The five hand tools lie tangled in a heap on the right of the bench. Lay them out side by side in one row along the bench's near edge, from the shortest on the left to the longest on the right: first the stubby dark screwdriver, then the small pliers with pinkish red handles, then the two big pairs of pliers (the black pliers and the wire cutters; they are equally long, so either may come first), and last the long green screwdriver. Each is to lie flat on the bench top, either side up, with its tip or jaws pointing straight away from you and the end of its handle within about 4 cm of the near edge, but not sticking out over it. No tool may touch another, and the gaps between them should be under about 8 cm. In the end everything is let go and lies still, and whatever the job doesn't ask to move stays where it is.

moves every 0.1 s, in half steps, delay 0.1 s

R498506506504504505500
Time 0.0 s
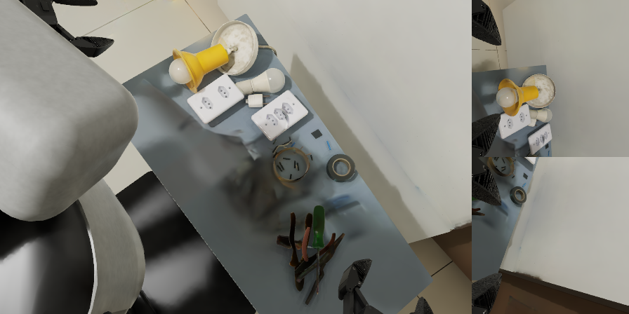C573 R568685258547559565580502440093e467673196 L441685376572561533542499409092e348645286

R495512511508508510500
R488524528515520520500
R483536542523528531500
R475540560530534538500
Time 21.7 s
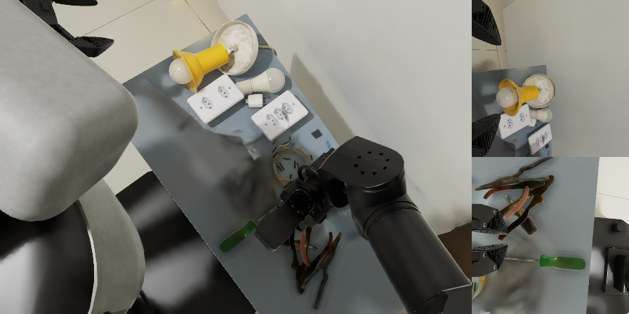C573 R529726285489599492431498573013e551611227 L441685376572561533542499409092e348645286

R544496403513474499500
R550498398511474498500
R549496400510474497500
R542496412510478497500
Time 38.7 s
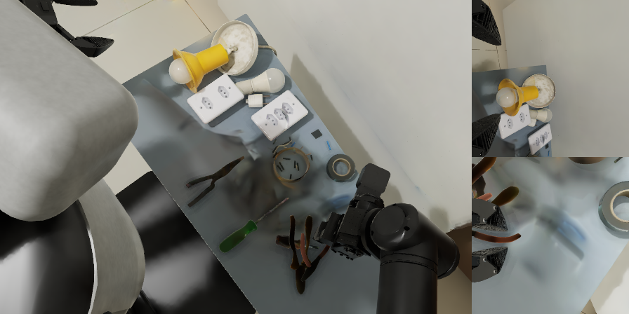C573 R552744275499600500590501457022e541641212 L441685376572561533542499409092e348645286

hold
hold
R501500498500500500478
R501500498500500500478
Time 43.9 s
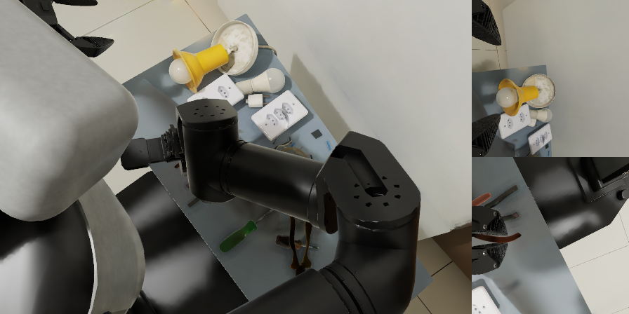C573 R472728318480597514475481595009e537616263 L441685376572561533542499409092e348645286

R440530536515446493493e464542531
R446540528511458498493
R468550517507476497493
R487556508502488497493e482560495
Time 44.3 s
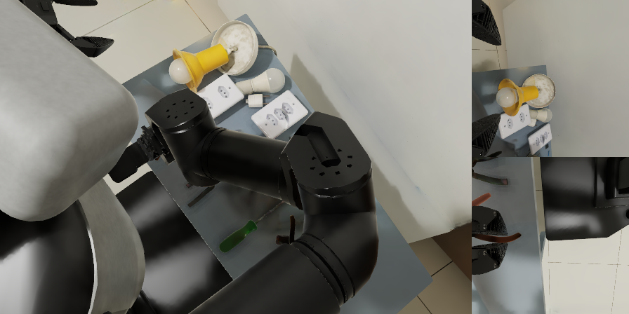C573 R460734325478596516443474578009e530621270 L441685376572561533542499409092e348645286

R495550497e491562481
R496536499
R497520500
R499512502e501534478
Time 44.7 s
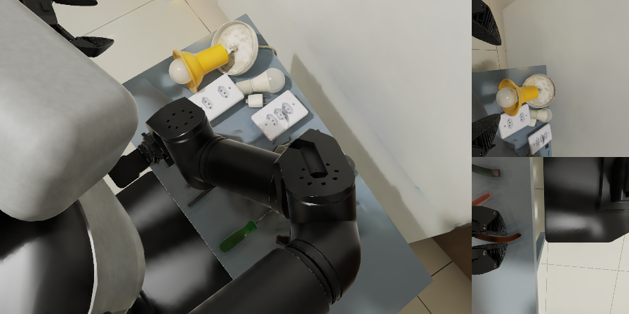C573 R459742325478596516440474576009e528630268 L441685376572561533542499409092e348645286

R498508499e503530478
R498504499
hold
hold
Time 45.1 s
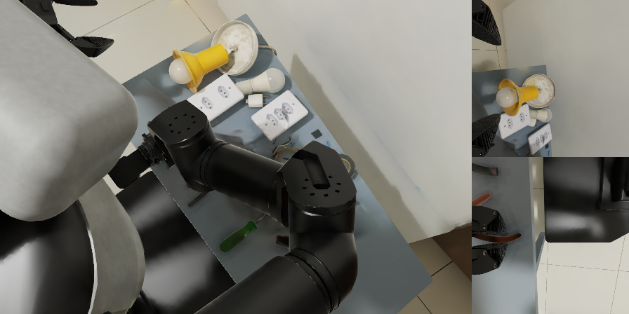C573 R459743325478596516440474576009e528634266 L441685376572561533542499409092e348645286

hold
hold
hold
hold
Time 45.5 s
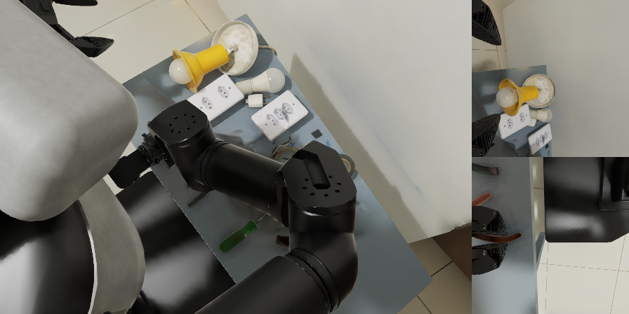C573 R459743325478596516440474575009e528634266 L441685376572561533542499409092e348645286

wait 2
R500500500500502500514
R500500500500500500514
R500500500500500500512
R500500500500500500505
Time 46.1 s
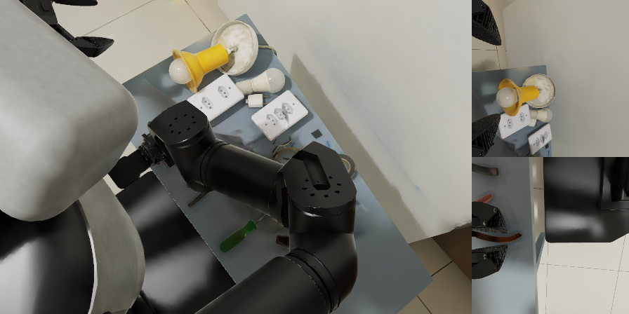C573 R459743325478596516440474576017e528634266 L441685376572561533542499409092e348645286

hold
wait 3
R501494498
R503488500
R504466498e517508473
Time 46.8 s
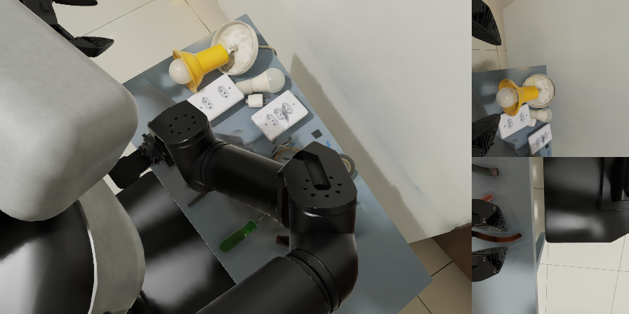C573 R459743325479596516440474576021e528634265 L441685376572561533542499409092e348645286

R505448496e524508466
R507436490499506504500
R512430486499512504500
R537446472494528505500
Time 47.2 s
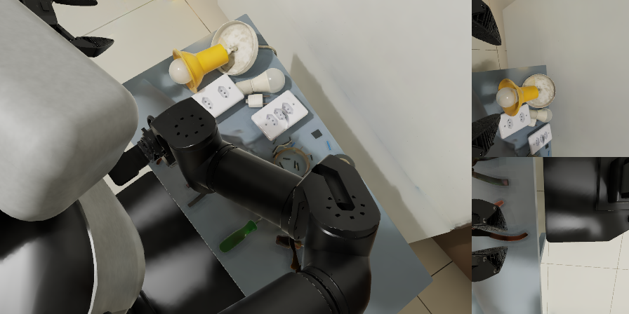C573 R462733324479596516442475578021e533634259 L441685376572561533542499409092e348645286

R550460460490542508500e535516422
R569482444486556510500e533532401
R569492436485564511500
R577500429482566512500
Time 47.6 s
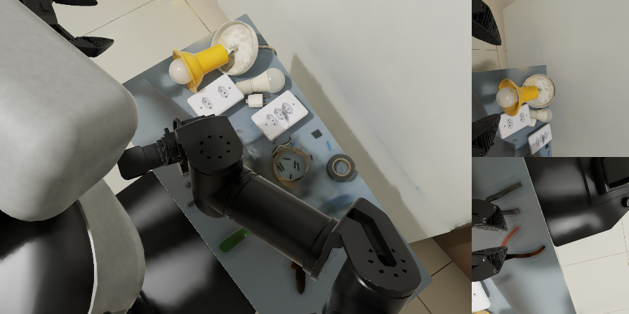C573 R474726316480597515473479594021e540636244 L441685376572561533542499409092e348645286

R577498432485566511500
R580498434486568510500
R578498435485568511500
R578498435485568511500e488522406
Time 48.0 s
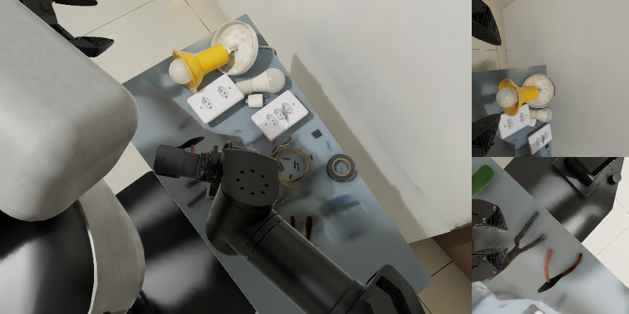C573 R489726304481597514516489598021e543638227 L441685376572561533542499409092e348645286

R581498437486568510500e483522410
R578498435486568510500
R581498437486568510500
R583498438487568508500
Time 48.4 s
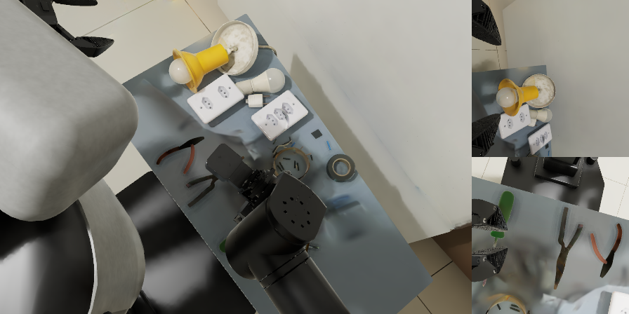C573 R508726289481597512566503575021e540642208 L441685376572561533542499409092e348645286

R585500438487568508500
R587500436487570508500
R588500437485572507500
R578500445488562506500
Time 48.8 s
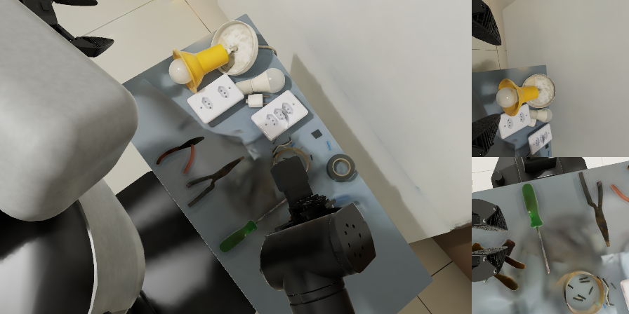C573 R526726276482598511593513535021e535644197 L441685376572561533542499409092e348645286

R567500454491554506500
R546500466492538504500
R543494474493532503500e523462495
R535492488498520499500
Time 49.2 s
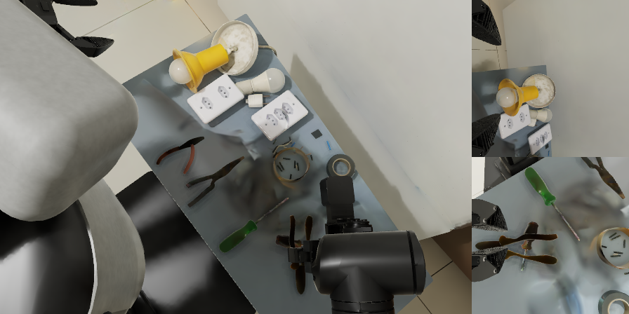C573 R534727268481598511598518507021e534643194 L441685376572561533542499409092e348645286

R516496499500506500500
hold
hold
hold
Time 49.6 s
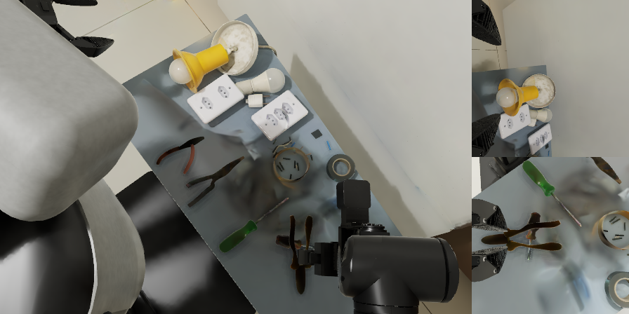C573 R539726267482598511598518498021e536640194 L441685376572561533542499409092e348645286

hold
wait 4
R500504500502500501534
R500510500500500503534
R501524496499498509526
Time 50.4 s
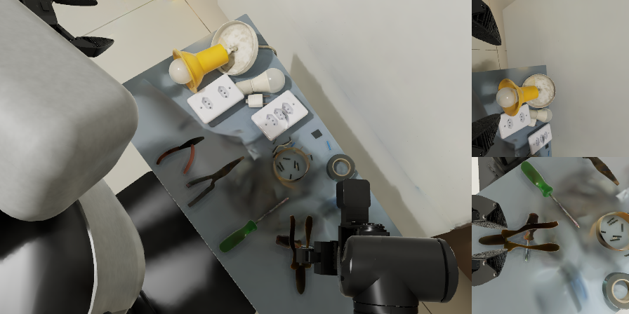C573 R538727267482598512598519499037e536640194 L441685376572561533542499409092e348645286

R500534500501498513510e516480509
R498550496499500509500
R491560496497500505500
R484556501
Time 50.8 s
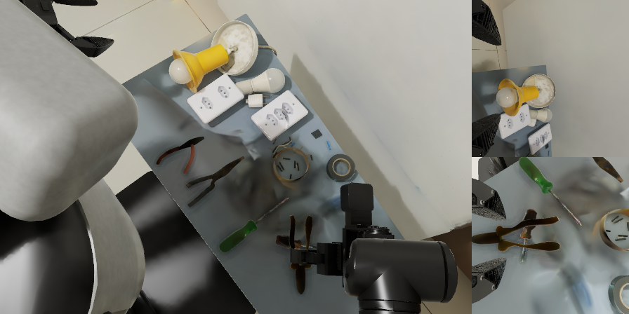C573 R538734268476596512597525500054e538639195 L441685376572561533542499409092e348645286

R482548502
R488530499
R492516497
R498506499
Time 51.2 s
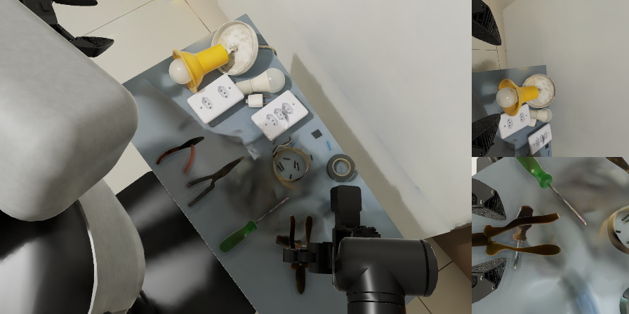C573 R536742269474596511597526500054e537642197 L441685376572561533542499409092e348645286

Re506492502
Re506492502
R502500497
hold
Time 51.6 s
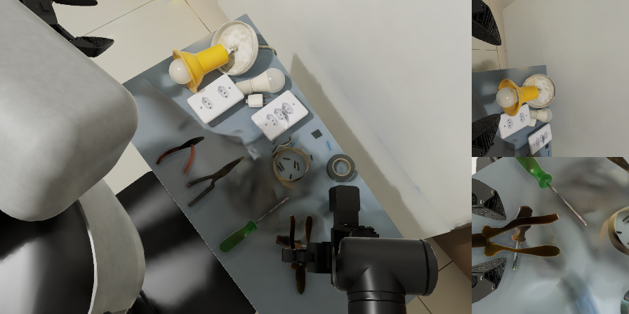C573 R536743269474596511597526500054e537641197 L441685376572561533542499409092e348645286

hold
hold
hold
R501500498500500500460
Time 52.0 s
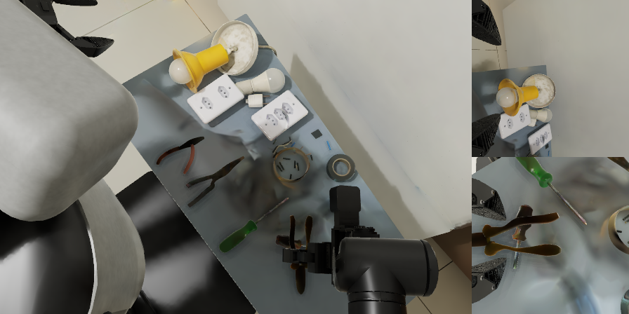C573 R536742269474596511597526500054e537641197 L441685376572561533542499409092e348645286

R500500500500500500460
R500500500500500500460
R499500502500500500463
R499500502500500500463
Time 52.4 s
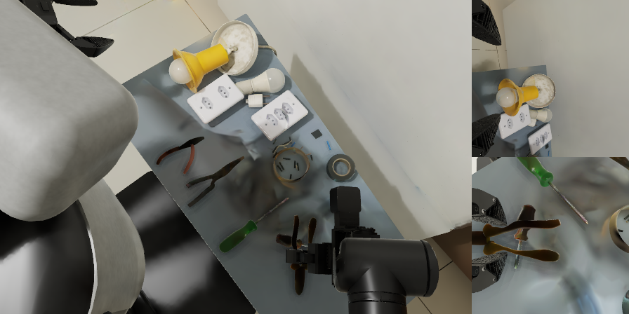C573 R536743268475596511597526500039e537641197 L441685376572561533542499409092e348645286

R499500502500500500463
R500496500
R500492500
R499476502
R500462503
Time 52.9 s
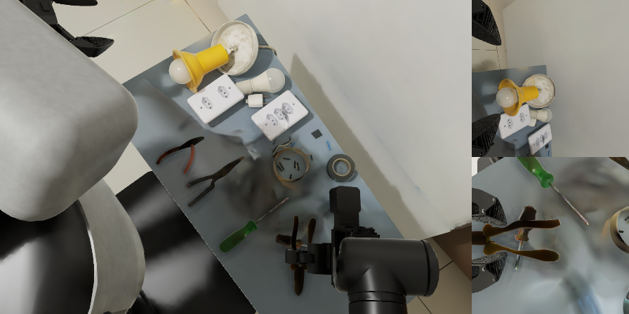C573 R535742268474596511597526499039e537641197 L441685376572561533542499409092e348645286

R504450505
R505446503
R505456506e513472495
R505470506e514474498
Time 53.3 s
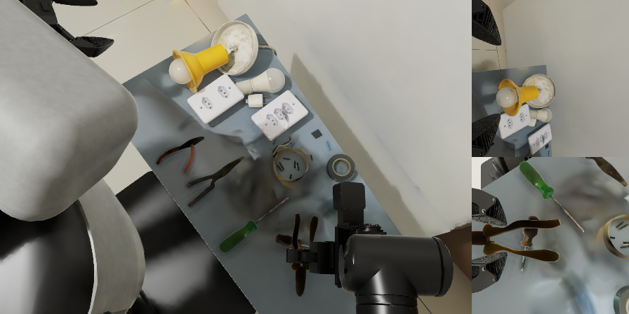C573 R535733268474596511596526499039e538638196 L441685376572561533542499409092e348645286

R504486501
R503494500
hold
hold
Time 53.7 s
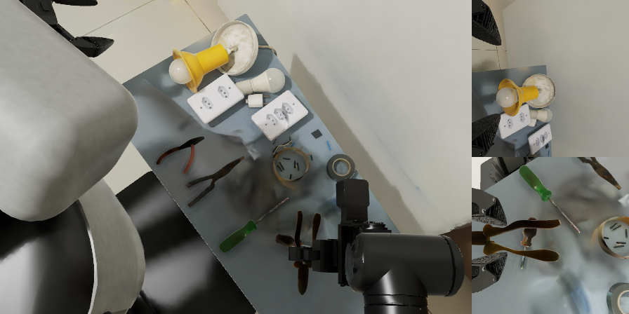C573 R536730269475596511597526499039e540635196 L441685376572561533542499409092e348645286

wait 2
R496500502503494500490
R491500506504486498490
R484498513506470492490
R476496520508458489490
R467494526509446487490
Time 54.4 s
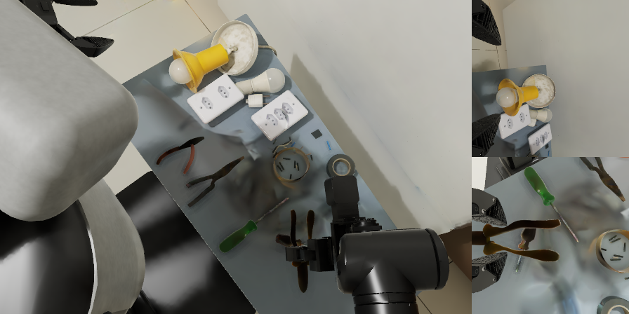C573 R534730270476597511596522514039e541633196 L441685376572561533542499409092e348645286

R463496528510438485490
R459494530510432485490
R458496529510432485490
R460496528509432484490
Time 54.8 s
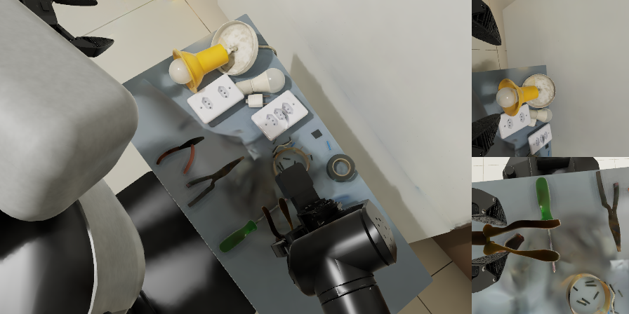C573 R528729275481598509586512550039e544630199 L441685376572561533542499409092e348645286

R459496527506432485490
R460498528505432486490
R462500530505432486490
R466504527503434485490
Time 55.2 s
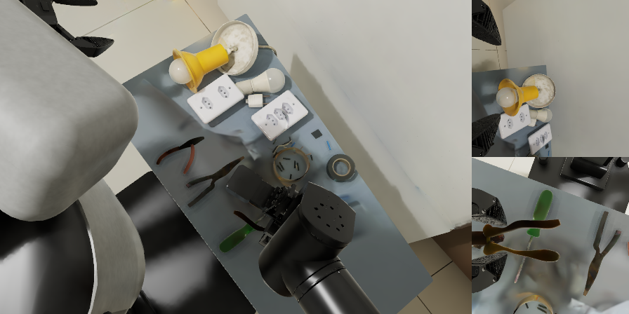C573 R519728282488599507547499588039e547625208 L441685376572561533542499409092e348645286

R463506528502434487490e508494555
R463508528500432486490e504498557
R466512530500434486490
R466512530499432487490
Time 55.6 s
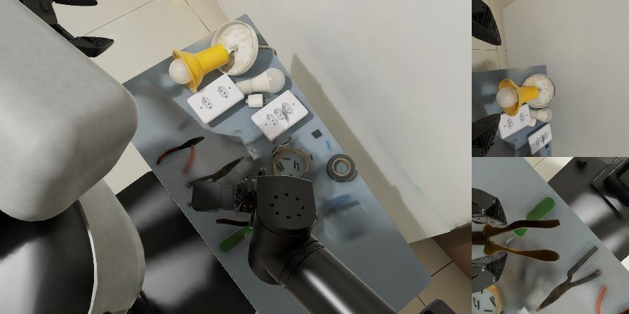C573 R511729288495600505501495600039e549623220 L441685376572561533542499409092e348645286

R471512531498432486490
R473512532498436486490
R471514531496438488490
R477524525497450490490
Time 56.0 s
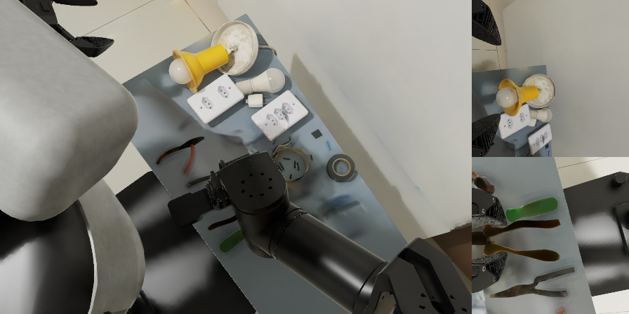C573 R504732294502600502454499589039e548621235 L441685376572561533542499409092e348645286

R485534521499460492490e481514551
R494544513499476494490e484526530
R495552504498490499490
R497544500
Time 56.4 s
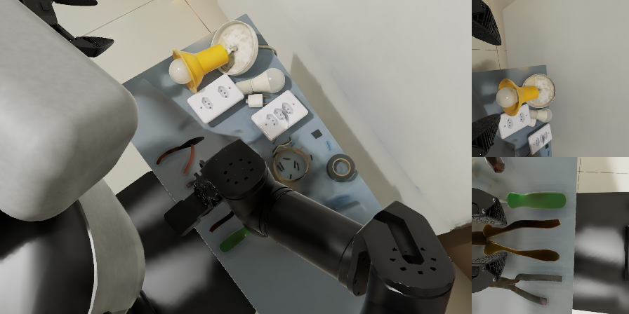C573 R501738297506600502434502575039e545622244 L441685376572561533542499409092e348645286

R500534500
R499520502
R500512500
R497506500
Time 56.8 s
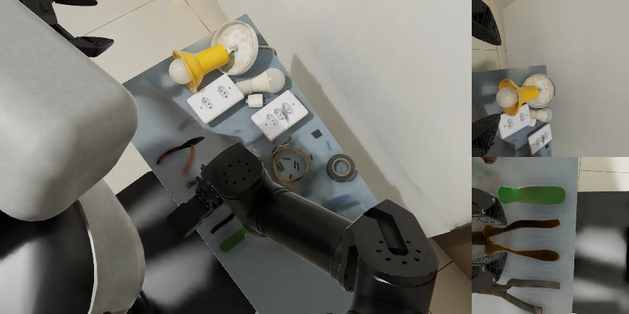C573 R501744297506600502434503575039e544626246 L441685376572561533542499409092e348645286

R499502502
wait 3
R500502500501500498514
R500500500500500500514
R498500499500500500512
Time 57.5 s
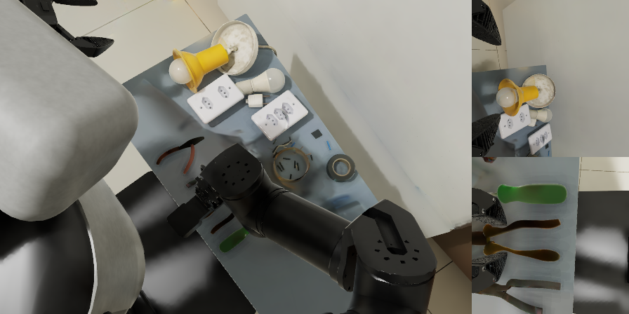C573 R501745297506600502434503575042e543626246 L441685376572561533542499409092e348645286

R498500499500500500506
hold
hold
hold
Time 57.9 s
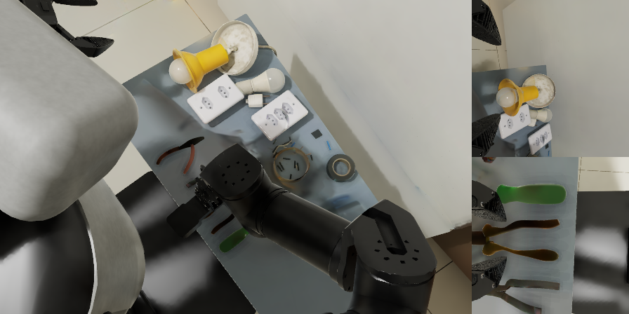C573 R501745297506600502434503575051e543626246 L441685376572561533542499409092e348645286

hold
R500492500
R500486500
R503466500500502500500
R507448497500506500500
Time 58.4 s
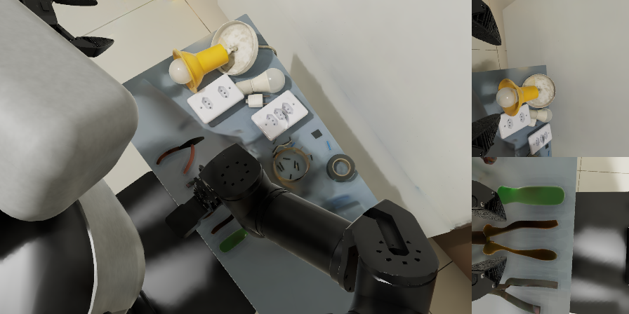C573 R501743297506600501434503575051e544625245 L441685376572561533542499409092e348645286

R522442489501520506500
R538446478503532510500
R565462460504552512500
R575474450503564517500
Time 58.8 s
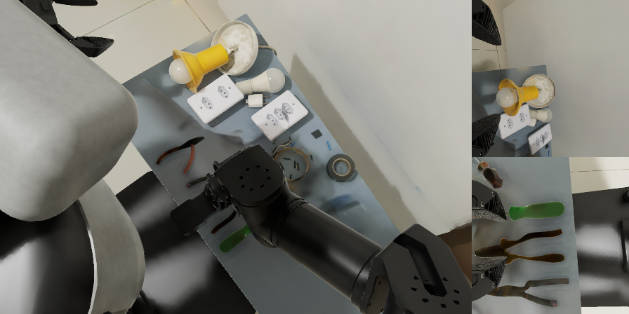C573 R506733293502600502448500585051e548620234 L441685376572561533542499409092e348645286

R586482441497572518500e506500367
R585484442497572518500e494502373
R577488449496566517500
R574488454495560514500
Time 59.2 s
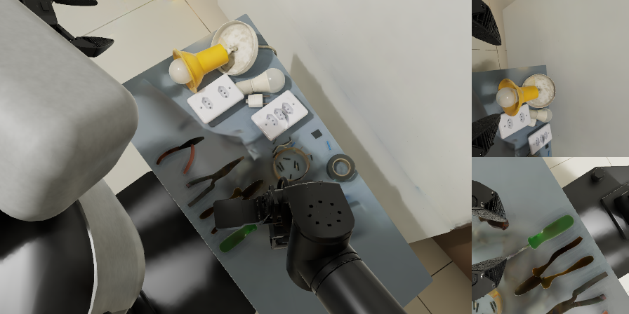C573 R521729281490599502494498600051e550619211 L441685376572561533542499409092e348645286

R552490471496542509500
R537496479498526506500
R516498492500510503500
R510500497
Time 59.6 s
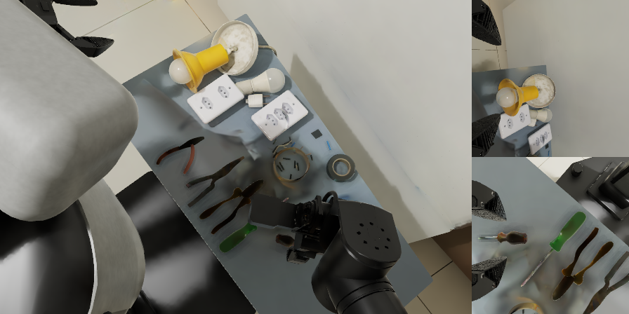C573 R530727276484599503519500598051e548617201 L441685376572561533542499409092e348645286

hold
hold
R500506500500500500491
R499514502499502502491
R497532500500502503493
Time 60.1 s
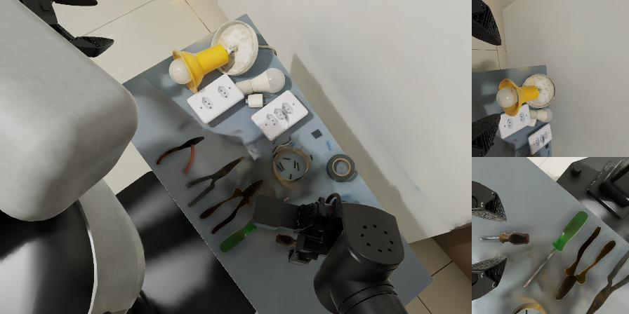C573 R531727276484599503521500598050e548617201 L441685376572561533542499409092e348645286

R496548499
R492558497
R488560496
R491550496
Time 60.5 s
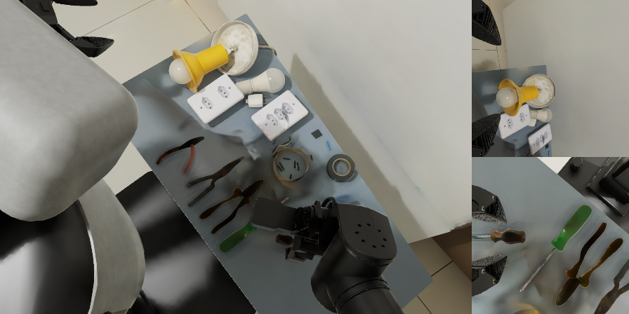C573 R530737277483599504521499598043e548621204 L441685376572561533542499409092e348645286

R493538495
R498524496
R497514498
R500506497
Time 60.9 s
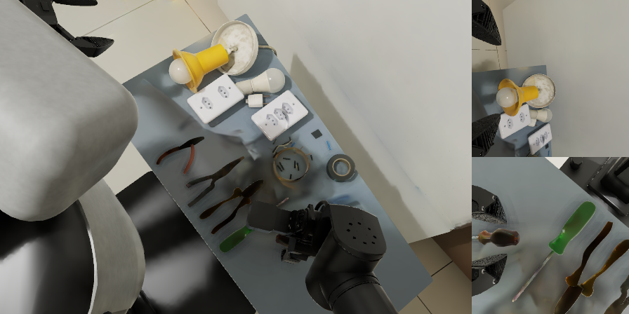C573 R529743276483598504521500598043e547625207 L441685376572561533542499409092e348645286

R500504497
R502502497
R502502497
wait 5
R500500500499500502460
R500500500499500502460
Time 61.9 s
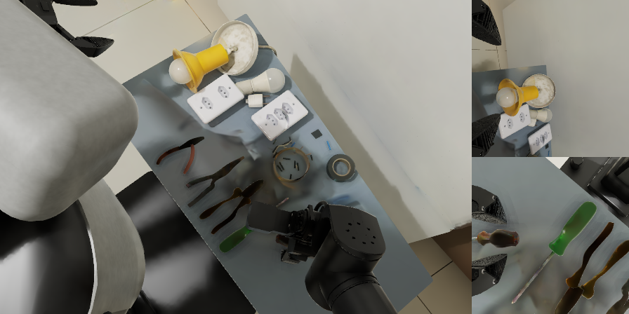C573 R529744276483598503521500598039e547625207 L441685376572561533542499409092e348645286

R500500500500500500467
R499500502500500500475
R499500502500500500475
R499500502500500500475
R500496500
R498492499
R499476502
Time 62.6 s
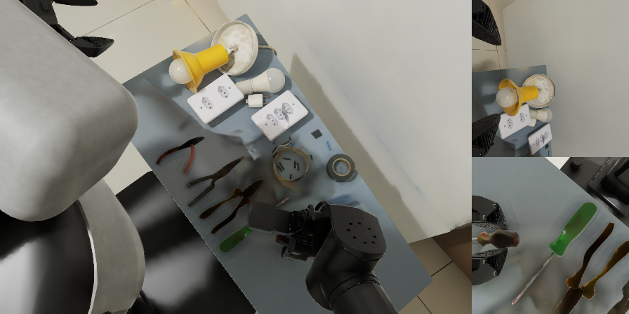C573 R529743276483598503521501598027e547625207 L441685376572561533542499409092e348645286

R502462501
R502450504
R502444504
R501454506
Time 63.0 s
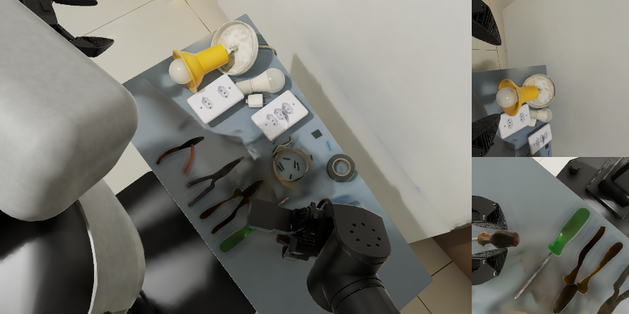C573 R528736275483598502521501598027e548622204 L441685376572561533542499409092e348645286

R504468505
R502486501
R502494501
hold
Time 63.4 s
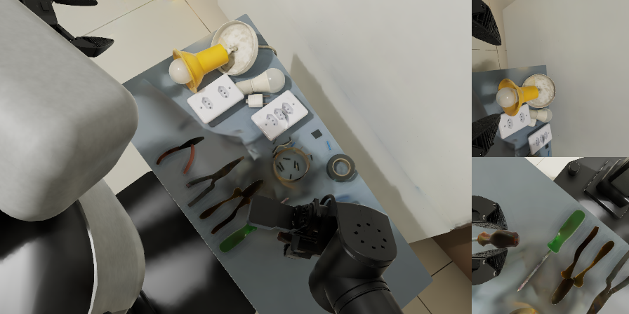C573 R528731276483598503521501598027e548619202 L441685376572561533542499409092e348645286

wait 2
R491498509502498501490
R481498516503494500490
R453496535507486500490
R432496552509478501490
